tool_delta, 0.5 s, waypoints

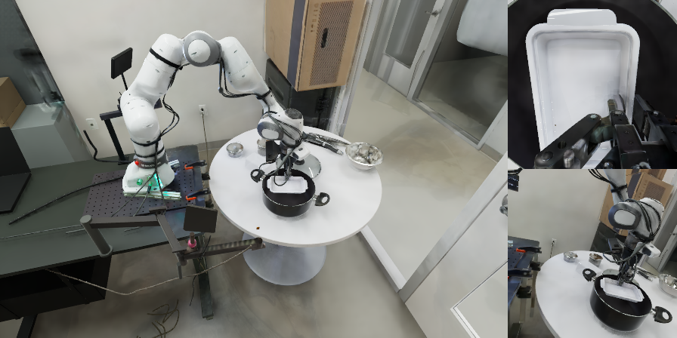R 154 901 941, 0 100 1, 3 -1 100, 12. Camera 1022, 0 67 74, 100 0 0

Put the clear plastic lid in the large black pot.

R496497570501500500488
